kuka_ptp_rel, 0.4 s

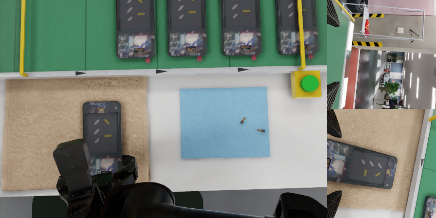R joints -48 -43 85 -127 -107 17 -79, 326 -47 50, 43 10 -90, 22 -97 0, 93. L joints 21 19 8 -112 25 -2 5, 497 362 165, 100 9 -4, 9 -99 8, 94. Camera 341 -201 840, 12 2 -99, -2 -100 -3

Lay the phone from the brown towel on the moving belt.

R: PTP_REL {A1 4.14, A2 4.14, A3 -1.15, A4 2.27, A5 2.14, A6 -9.32, A7 -6.51}
R: GRIP(94.1)
L: GRIP(94.6)
